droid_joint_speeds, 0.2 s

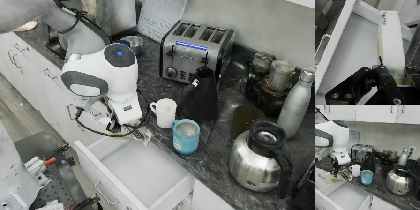R joints 1 -17 -16 -162 25 143 18, 357 -36 279, 8 32 -94, 81 53 25, 21. Camera 88 -651 925, 43 63 -65, 83 -56 0

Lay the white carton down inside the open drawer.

[-0.01, 0.49, -0.16, 0.25, 0.33, -0.28, 0.07, 0.77]
